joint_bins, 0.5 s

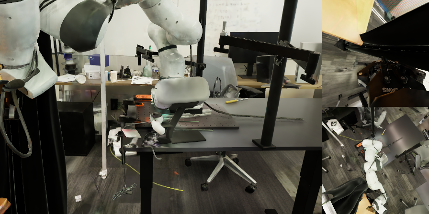R joints 51 50 24 -66 -48 85 -122, 412 545 225, 39 -52 -76, 21 -76 62, 0. Camera 75 1127 435, -2 -95 -32, -100 2 0

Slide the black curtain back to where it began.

127 133 127 136 126 129 120 0
